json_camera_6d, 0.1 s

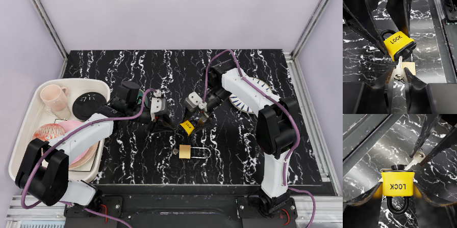R 60 43 889, -71 68 16, -61 -72 33, 47. L 1 41 881, 95 20 24, -6 86 -50, 18. Camera 962, -2 -51 -86
{"right": {"position": [0.060, 0.043, 0.889], "rotation": [-0.341, -0.140, -0.930, -0.612, -0.718, 0.333], "gripper": 0.047}, "left": {"position": [0.001, 0.041, 0.881], "rotation": [0.304, -0.461, -0.833, -0.056, 0.865, -0.499], "gripper": 0.018}}

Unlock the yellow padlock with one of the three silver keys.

{"right": {"position": [0.059, 0.042, 0.889], "rotation": [-0.332, -0.140, -0.933, -0.612, -0.721, 0.326], "gripper": 0.003}, "left": {"position": [0.003, 0.040, 0.880], "rotation": [0.282, -0.461, -0.842, -0.064, 0.866, -0.495], "gripper": 0.000}}
